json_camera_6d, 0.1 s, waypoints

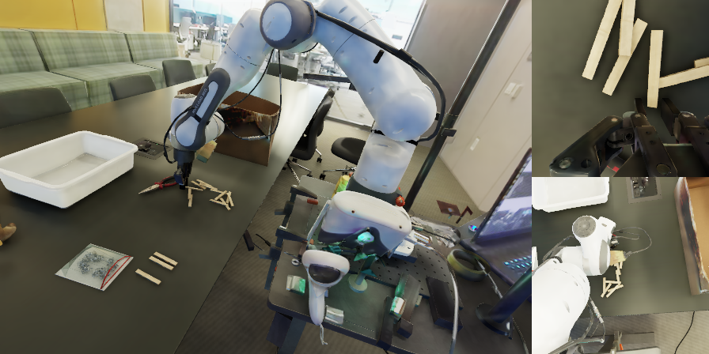R -319 30 1002, -17 85 50, -8 49 -87, 21. Camera 599, 16 -85 -51
{"arm": {"position": [-0.319, 0.030, 1.002], "rotation": [0.983, 0.184, 0.014, -0.079, 0.491, -0.868], "gripper": 0.021}}

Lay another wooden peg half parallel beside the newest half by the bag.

{"arm": {"position": [-0.318, 0.030, 1.002], "rotation": [0.983, 0.186, 0.010, -0.086, 0.499, -0.862], "gripper": 0.000}}
